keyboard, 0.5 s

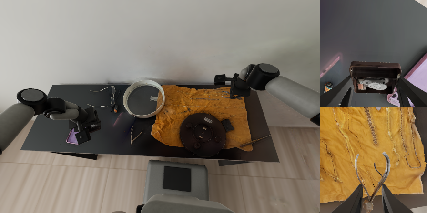R 303 562 329, 1 100 0, 30 -1 95, 24. L -349 561 193, 3 100 -6, -92 0 -38, 54. Base. Camera 631, -7 89 45, 100 7 0

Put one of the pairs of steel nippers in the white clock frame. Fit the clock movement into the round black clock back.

R> r1 s1 x24 L> d13 r1 s2 e2 l1 x41
